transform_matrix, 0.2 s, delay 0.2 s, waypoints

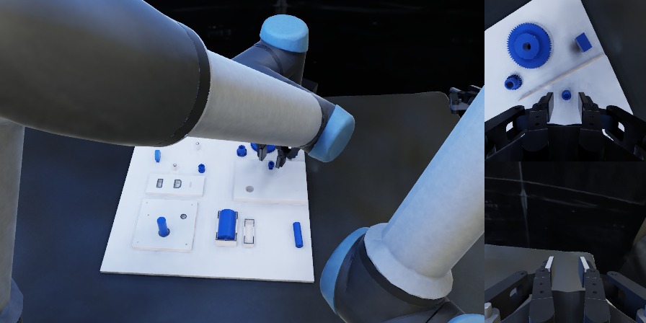R 512 -493 172, 89 -6 -45, -2 -99 10, 30. L 481 -102 60, -1 0 -100, -60 -80 0, 32. Camera -101 42 717, 65 -9 -75, -12 -99 2
right matrix: 0.449 -0.019 0.893 0.512 0.081 -0.995 -0.062 -0.493 0.890 0.101 -0.445 0.172; gripper: 0.030
left matrix: 0.799 -0.602 -0.006 0.481 -0.602 -0.799 0.001 -0.102 -0.006 0.003 -1.000 0.060; gripper: 0.032

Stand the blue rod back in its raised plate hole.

right matrix: 0.449 -0.021 0.893 0.512 0.081 -0.995 -0.064 -0.493 0.890 0.101 -0.445 0.172
left matrix: 0.867 -0.498 -0.005 0.453 -0.498 -0.867 0.000 -0.043 -0.005 0.003 -1.000 0.077
